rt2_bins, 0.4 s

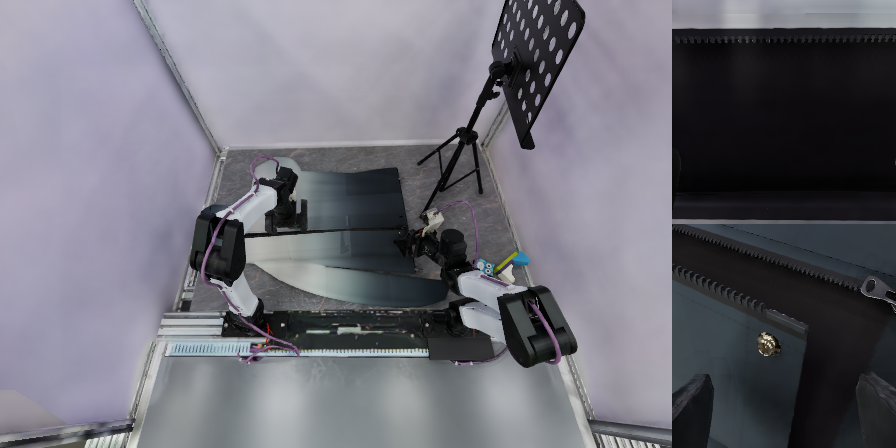R 267 -171 75, 77 55 -33, 48 -83 -27, 59. L 300 215 68, 17 1 -98, 4 -100 0, 87. Camera -174 23 944, 50 3 -87, 1 -100 -3

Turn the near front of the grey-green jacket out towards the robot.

0 128 127 130 129 129 126 80 128 128 128 128 128 128 0
